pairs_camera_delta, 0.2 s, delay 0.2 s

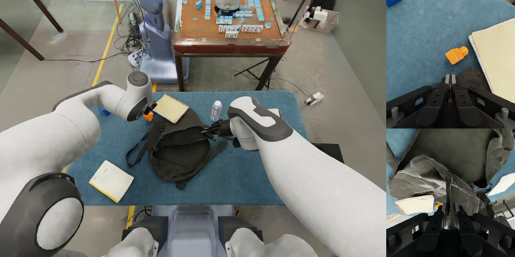R 62 15 739, -72 14 68, -44 67 -60, 10. L -255 -87 837, -20 26 94, 84 -45 30, 1. Camera 890, -1 -39 -92

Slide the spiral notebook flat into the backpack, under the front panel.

R: grip=-10 | L: position x=+11 y=-13 z=+51 rotation rx=-0.3 ry=+1.3 rz=-2.8 grip=-1
